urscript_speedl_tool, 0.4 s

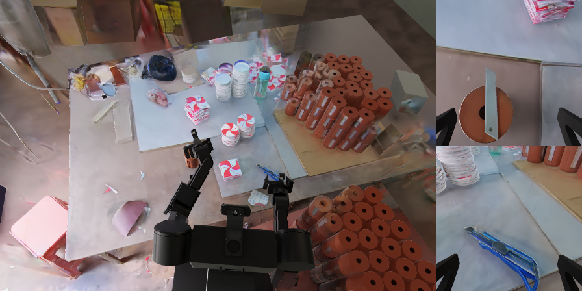R 328 1283 598, 8 37 92, 100 0 -8, 99. L -99 1225 748, -24 75 62, 92 -2 38, 99. Camera 1384, 1 85 53, 100 -2 0

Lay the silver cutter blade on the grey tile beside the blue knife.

speedl(in_tool([0.000, 0.000, 0.000, 0.00, 0.00, 0.00]), a=5) # right
rq_move(2) # right
speedl(in_tool([-0.008, -0.024, 0.009, 0.08, -0.02, -0.04]), a=5) # left
rq_move(0) # left
